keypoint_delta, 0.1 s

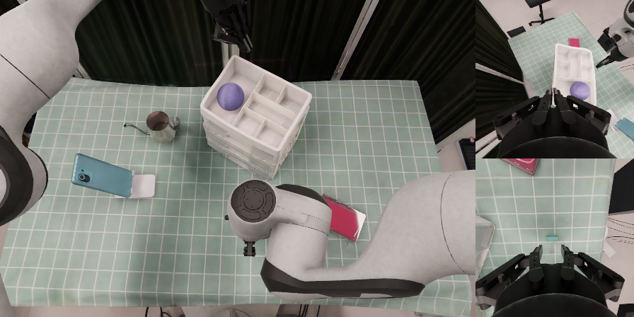R 32 826 134, 2 100 2, -5 2 -100, 42. L 16 575 500, 41 89 -19, -47 2 -88, 5. Camera 878, 0 93 37, 100 0 0

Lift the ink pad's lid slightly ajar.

R512476499505501500504498491 L490498444505500507498501501
